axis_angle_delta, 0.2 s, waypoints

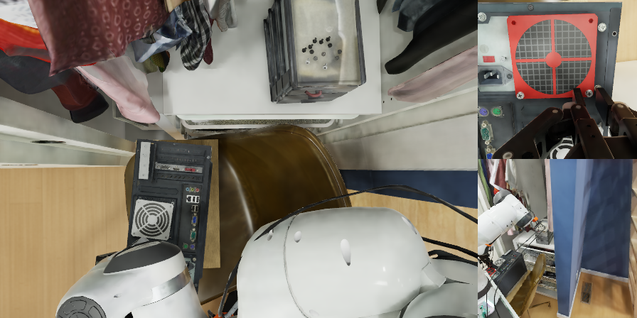R 129 392 -80, 1 -1 -100, -28 96 -1, 21. Camera 372 317 731, 5 -7 -100, 37 -93 8

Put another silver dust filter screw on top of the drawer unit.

position: 0.0 0.1 -0.2; rotation: 0.50 0.85 -0.17 0.3; gripper: 2.0
